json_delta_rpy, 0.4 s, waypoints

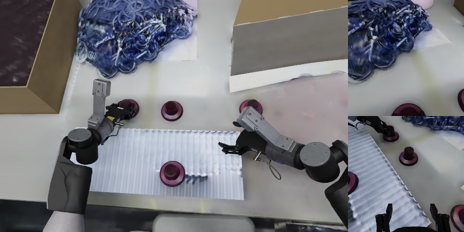R 392 -80 119, 45 64 -62, 82 -57 0, 69. L 529 268 36, 76 -20 -62, -25 -97 0, 41. Camera 124 -2 860, 40 11 -91, 4 -99 -10

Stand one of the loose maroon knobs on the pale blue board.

{"right": {"position": {"x": 67.1, "y": -102.0, "z": -19.4}, "rotation": {"roll": 0.0, "pitch": 0.5, "yaw": -14.3}, "grip": 1.00}, "left": {"position": {"x": 0.7, "y": 0.2, "z": 21.3}, "rotation": {"roll": 0.0, "pitch": -0.4, "yaw": 0.0}, "grip": 0.00}}
